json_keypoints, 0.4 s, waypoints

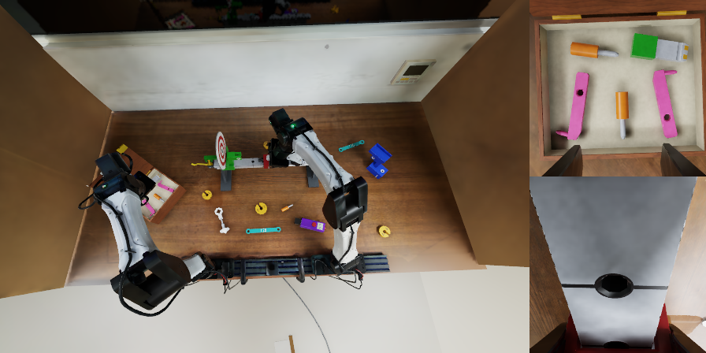R 385 -9 152, 1 34 -94, -100 0 -1, 47. L 270 452 196, 25 33 -91, 80 -59 0, 40. Camera 40 22 909, 35 0 -94, -3 -100 -1
{"right": {"points": [383.7, -49.5, 265.5, 418.6, -9.3, 152.9, 352.1, -9.1, 152.0]}, "left": {"points": [240.2, 412.2, 305.4, 293.9, 434.5, 196.2, 245.4, 470.3, 196.3]}}

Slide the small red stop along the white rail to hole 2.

{"right": {"points": [388.0, -43.5, 265.6, 418.9, 1.2, 154.3, 357.2, 0.3, 153.8]}, "left": {"points": [240.3, 412.3, 305.6, 293.7, 434.9, 196.4, 245.4, 470.4, 196.5]}}
